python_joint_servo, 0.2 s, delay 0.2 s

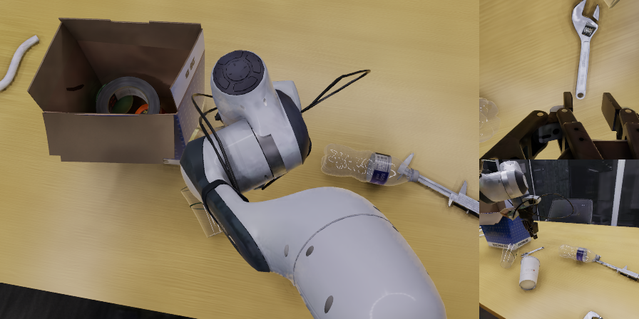R joints 15 19 12 -112 -16 135 58, 576 268 100, 12 -5 -99, 36 93 0, 37. Camera 219 216 989, 33 7 -94, 21 -98 0
arm.servo_j([0.267, 0.323, 0.209, -1.956, -0.277, 2.353, 1.014])
arm.gripper.move(0.037)

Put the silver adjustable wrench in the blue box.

arm.servo_j([0.287, 0.343, 0.195, -1.946, -0.326, 2.386, 1.059])
arm.gripper.move(0.036)
